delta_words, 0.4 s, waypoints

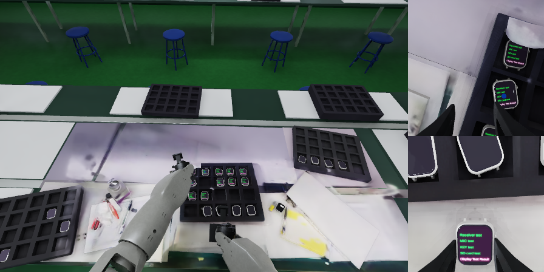R 75 942 220, -3 95 30, 100 4 -5, 37. L -101 891 449, -12 93 34, 95 1 32, 39. Base. Camera 976, 0 78 62, 100 -1 0

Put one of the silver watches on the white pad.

R right 2 down 14 near 6 tipnear 1 close 10 L right 30 down 25 away 14 tipnear 1 ccw 1 tipleft 1 open 1 B500500500
